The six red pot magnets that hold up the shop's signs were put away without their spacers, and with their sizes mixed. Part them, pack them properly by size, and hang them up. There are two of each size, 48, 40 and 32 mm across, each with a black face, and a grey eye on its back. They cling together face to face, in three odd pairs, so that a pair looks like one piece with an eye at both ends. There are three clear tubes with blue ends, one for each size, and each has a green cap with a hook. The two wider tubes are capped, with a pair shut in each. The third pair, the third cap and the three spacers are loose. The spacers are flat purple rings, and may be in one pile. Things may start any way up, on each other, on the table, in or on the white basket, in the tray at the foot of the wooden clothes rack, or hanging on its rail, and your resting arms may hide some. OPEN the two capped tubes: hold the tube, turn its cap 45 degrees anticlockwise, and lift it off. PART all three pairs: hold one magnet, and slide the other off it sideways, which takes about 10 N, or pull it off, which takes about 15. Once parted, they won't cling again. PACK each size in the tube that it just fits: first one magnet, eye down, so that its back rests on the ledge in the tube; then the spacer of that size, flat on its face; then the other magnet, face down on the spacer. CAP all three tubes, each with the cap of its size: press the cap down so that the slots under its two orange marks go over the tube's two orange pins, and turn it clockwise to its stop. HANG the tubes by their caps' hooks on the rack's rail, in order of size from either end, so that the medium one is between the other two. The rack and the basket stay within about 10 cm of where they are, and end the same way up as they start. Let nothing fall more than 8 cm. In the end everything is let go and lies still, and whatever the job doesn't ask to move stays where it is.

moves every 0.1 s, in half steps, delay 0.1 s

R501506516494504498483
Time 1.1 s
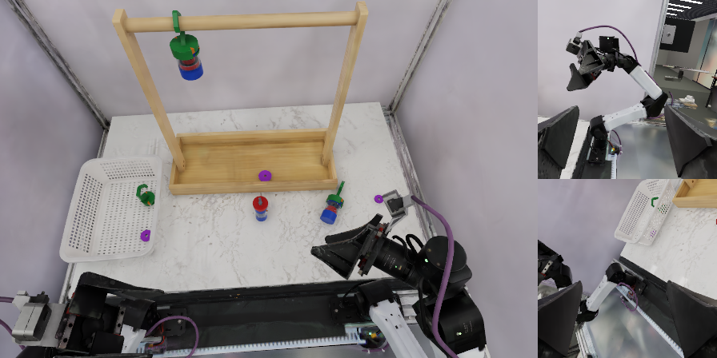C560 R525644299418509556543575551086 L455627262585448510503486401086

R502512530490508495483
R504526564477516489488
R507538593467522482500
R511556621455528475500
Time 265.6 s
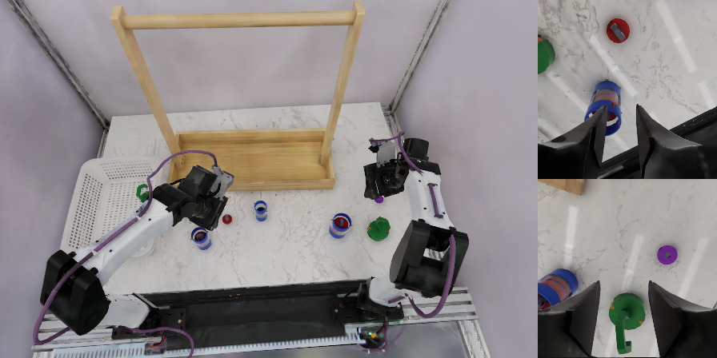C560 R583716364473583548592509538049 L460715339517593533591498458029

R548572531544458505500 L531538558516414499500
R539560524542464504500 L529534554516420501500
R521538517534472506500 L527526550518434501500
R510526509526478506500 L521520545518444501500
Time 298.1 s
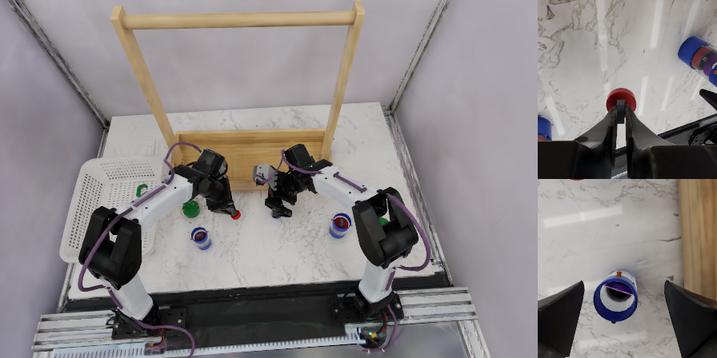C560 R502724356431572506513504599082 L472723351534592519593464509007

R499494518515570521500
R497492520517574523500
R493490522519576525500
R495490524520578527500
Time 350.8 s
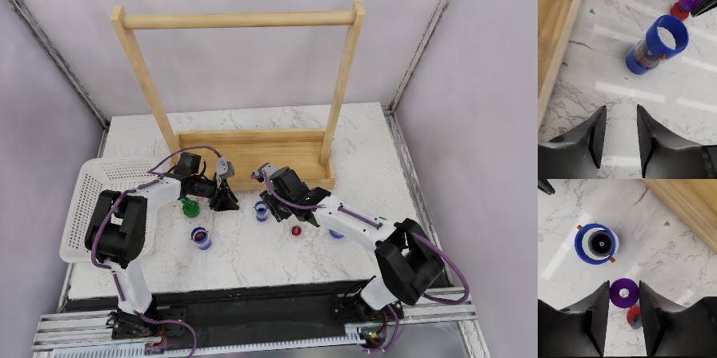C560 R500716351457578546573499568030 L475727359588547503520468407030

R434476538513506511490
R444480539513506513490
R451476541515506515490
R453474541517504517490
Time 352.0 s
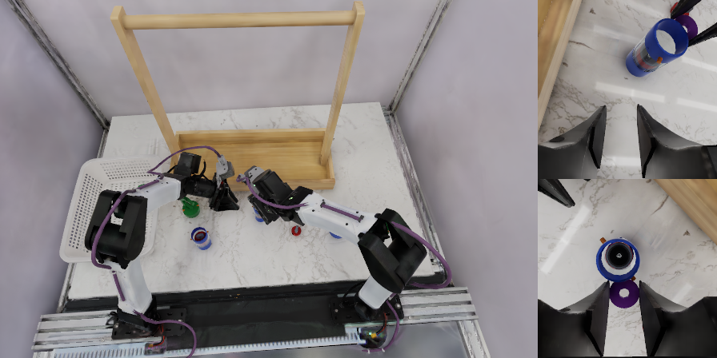C560 R496721350461581544573498568030 L475727359588547503520468407030

R459456544519504519490
R464460540517502517490
R472470530513502515490
R483482519509500511490
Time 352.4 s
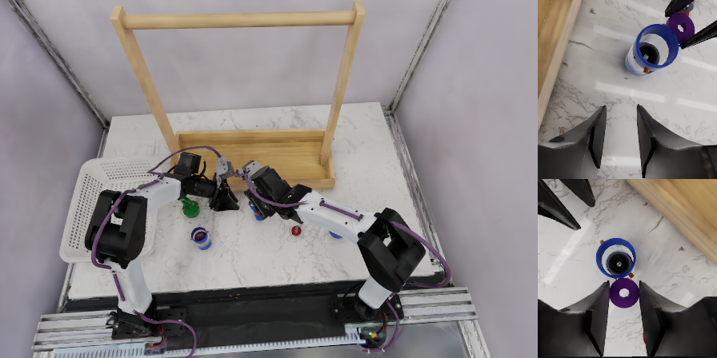C560 R492716354457575550574499567030 L475727359588547503520468407030

R493494510506500506490
hold
R504504498
R506508494
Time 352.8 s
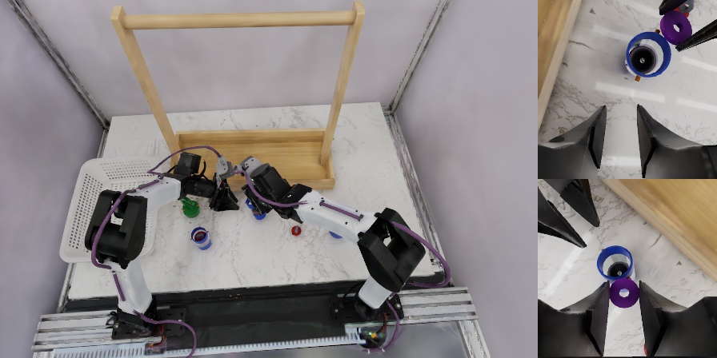C560 R489715356454572552575499567030 L475727359588547503520468407030

R508510492
R508510492
R508510492
R508510492
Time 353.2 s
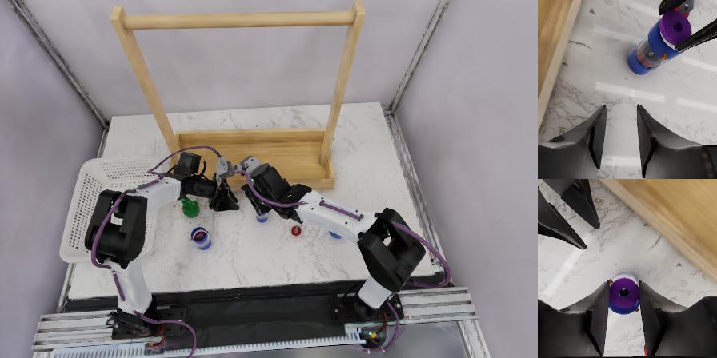C560 R490715356454572552575499567030 L475727359588547503520468407030

R508508494
R506504496
hold
hold
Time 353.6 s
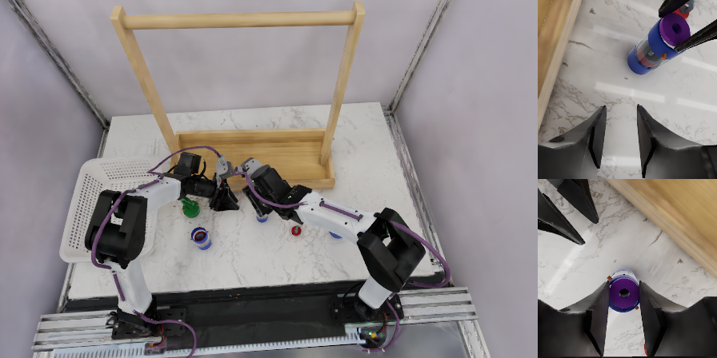C560 R490716355455573552575499567030 L475727359588547503520468407030

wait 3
R502498494
R502498492
R502496492
R500494496
R500492496
R500494498
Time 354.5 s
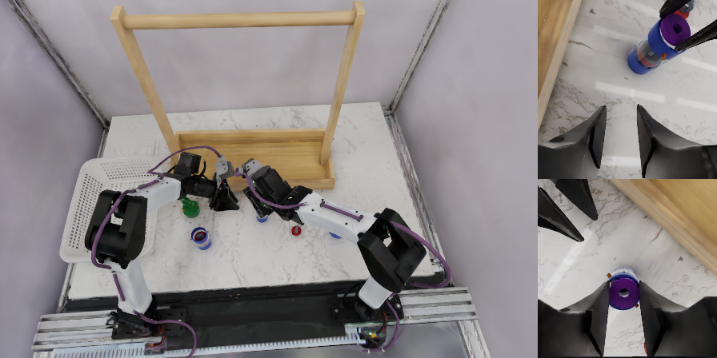C560 R491717355455573551574499567030 L475727359588547503520468407030

R500494498
R500494498
R500496498
hold
hold
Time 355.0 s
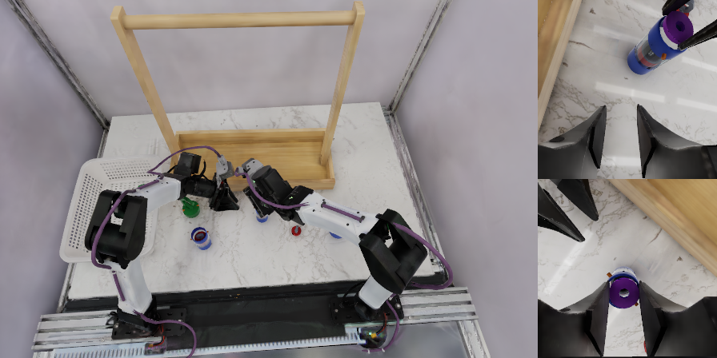C560 R491716355454573552575499567030 L475727359588547503520468407030

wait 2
R496504498
R496506496
R496508496
R496508498
R494504500
R494500502
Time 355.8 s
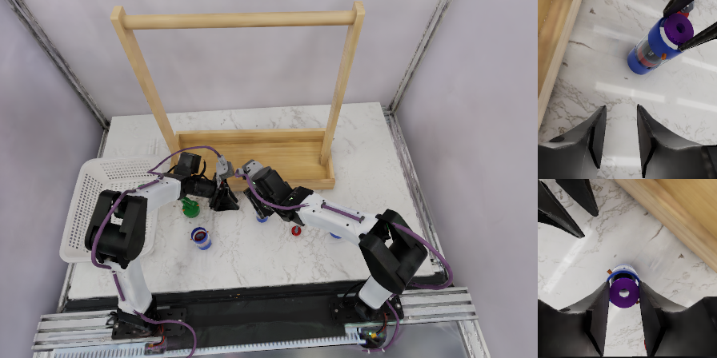C560 R491717354455573551574499567030 L475727359588547503520468407030

R492500502
R492500502
R494500502
R494500504
R496500506
R498500506
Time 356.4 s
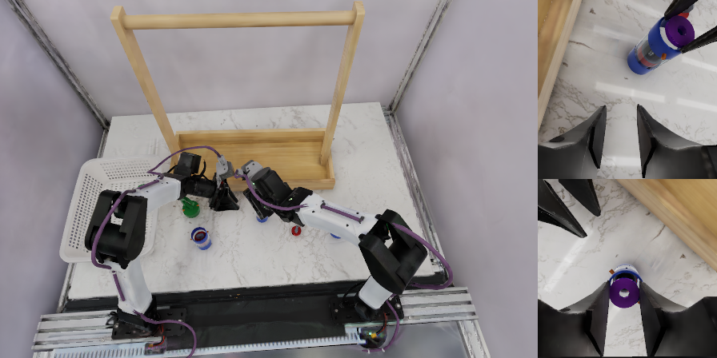C560 R491717354455573551574499567030 L475727359588547503520468407030

R498500504
hold
hold
hold
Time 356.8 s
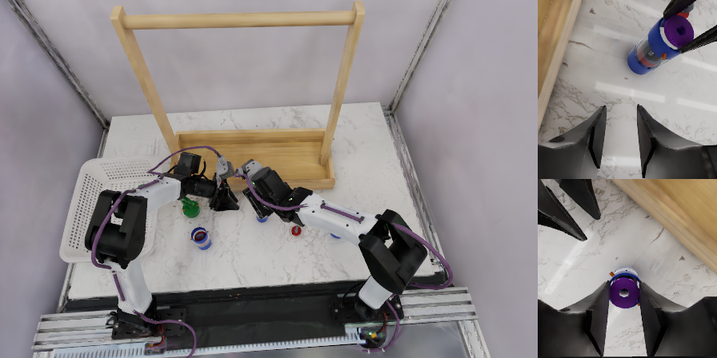C560 R491716354454572552574499567030 L475727359588547503520468407030

R500504500
R500504500
hold
R500504500
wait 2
R502504502
R504504504
R504502504
R504502504
R504500504
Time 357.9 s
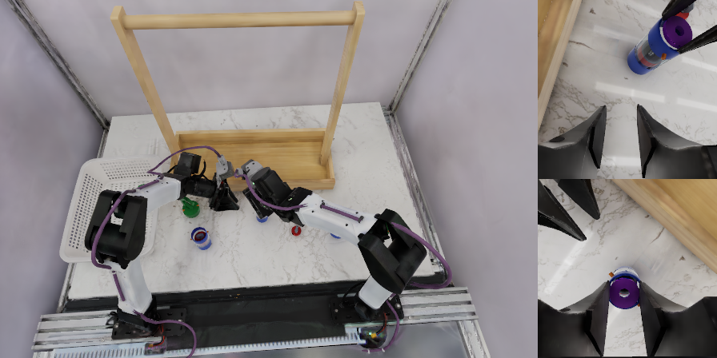C560 R491717354455573552575499567030 L475727359588547503520468407030

R504500504
R504500504
R502500504
hold
hold
R500498500500500500517
R500500500500500500517
R500498500500500500516
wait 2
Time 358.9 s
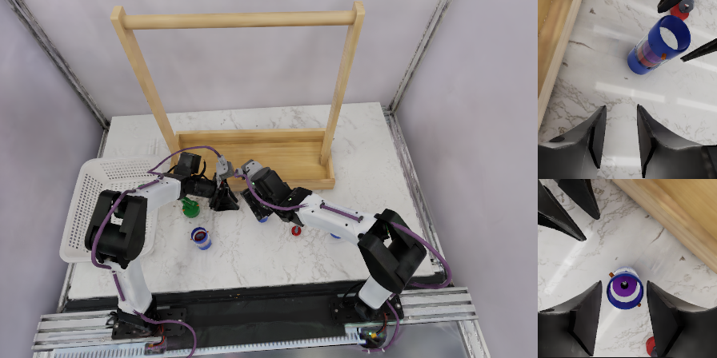C560 R490717354455573552575499567046 L475727359588547503520468407030

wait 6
R506492492496502498500
R511484485494502496500
R523470475490512495484
R532452472486522495484
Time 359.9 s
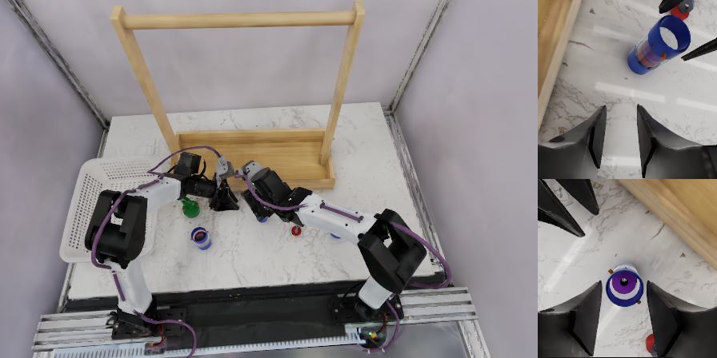C560 R492718352457576549575499567042 L475727359588547503520468407030

R542434472484542499488
R548424471480556501491
R550430473480572503491
R552446471476582503491
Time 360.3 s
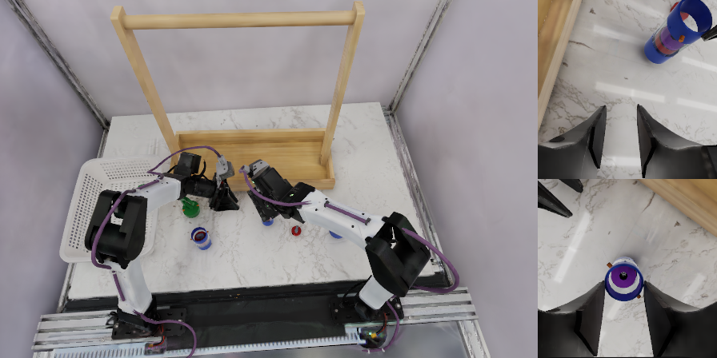C560 R498713349469582548587504550040 L475727359588547503520468407030

R556472471478588499490
R560492471480590497490
R560510475486588495490
R555524479488584493490
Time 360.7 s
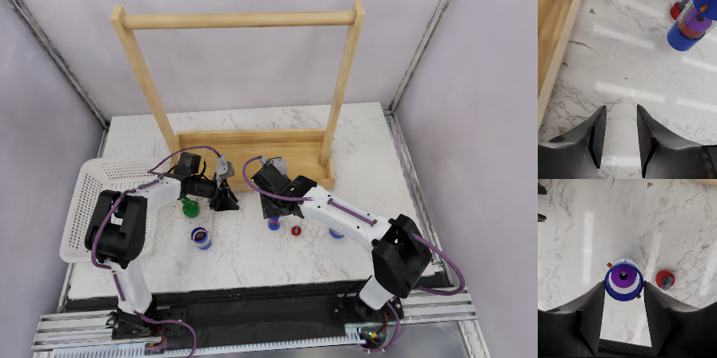C560 R505712345488588546599507513040 L475727359588547503520468407030

R551534483492578492490
R551544483495572488490
R549544483495560486490
R551542483497552486490
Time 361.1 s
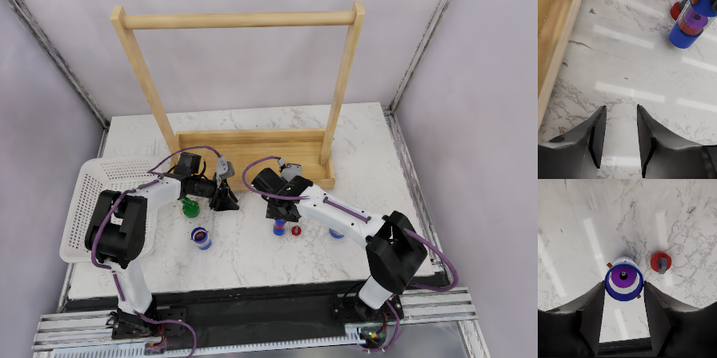C560 R510717344504590543598505479040 L475727359588547503520468407030

R545534483497536486490
R541528482497526484490
R539528484497518484490
R539528484495512482490
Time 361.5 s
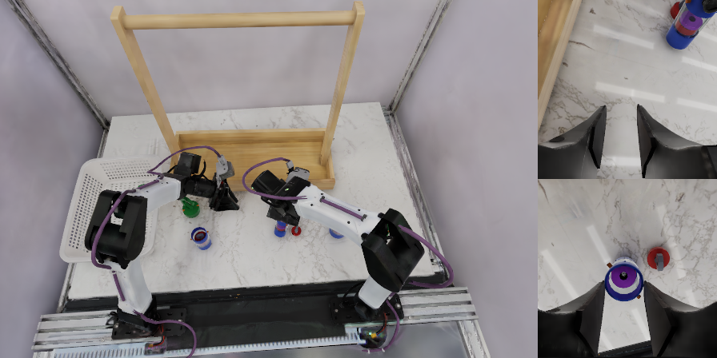C560 R511718344509590542594506467040 L475727359588547503520468407030

R537528484495508482490
R537528484495508482490
R537528484495506482490
R537528484495506482490
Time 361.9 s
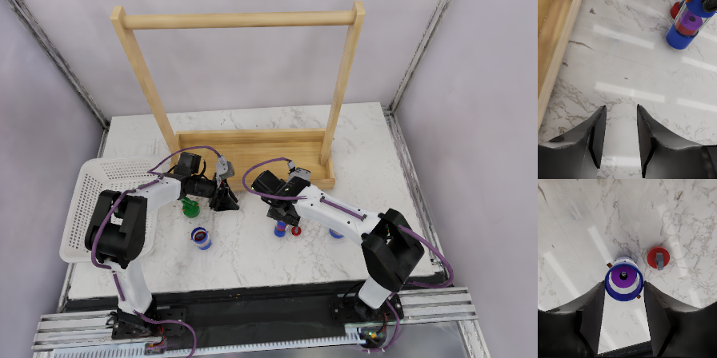C560 R511718344509590542594507466040 L475727359588547503520468407030

R537528484495506482490
R537528484495506482490
R537528484495506482490
R537528484495506480490
R537528484495506480490
R537528484495506482490
R537526484495504482490
R500500500500500500490
